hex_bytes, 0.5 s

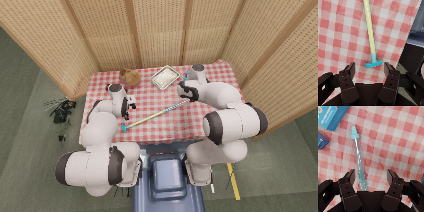R 218 1019 625, 1 100 1, 30 1 -95, 60. L -238 1026 484, 0 100 -2, 30 -1 -95, 55. Camera 1212, -1 88 48, 100 1 0

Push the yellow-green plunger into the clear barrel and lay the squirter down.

7CD6EDA357EC7FC7315987F3836A118088147346F4
